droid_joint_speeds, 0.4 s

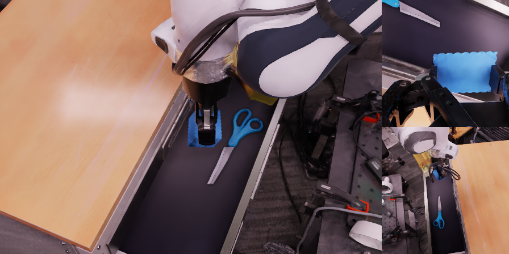R joints -5 0 24 -141 1 139 0, 442 157 48, -2 -1 -100, -33 95 0, 52. Camera 313 591 713, 19 -53 -83, -94 -34 0

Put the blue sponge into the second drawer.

[0.05, 0.27, 0.00, -0.05, -0.20, 0.29, 0.15, 0.87]
